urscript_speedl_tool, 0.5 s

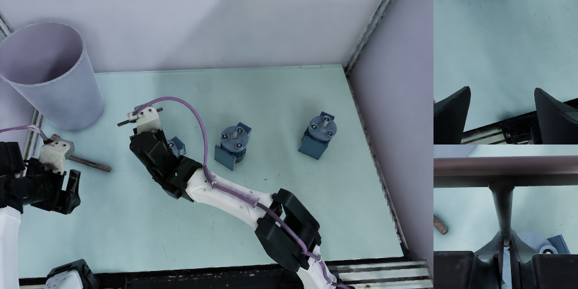R -177 752 422, -41 37 83, 90 2 43, 7. L -365 750 255, 14 87 47, 96 0 -29, 70. Camera 926, 2 88 47, 100 -2 0

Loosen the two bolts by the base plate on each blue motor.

speedl(in_tool([-0.003, -0.001, 0.000, 0.00, -0.01, 0.00]), a=5) # right
rq_move(255) # right
speedl(in_tool([0.000, 0.000, 0.000, 0.00, 0.00, 0.00]), a=5) # left
rq_move(56) # left
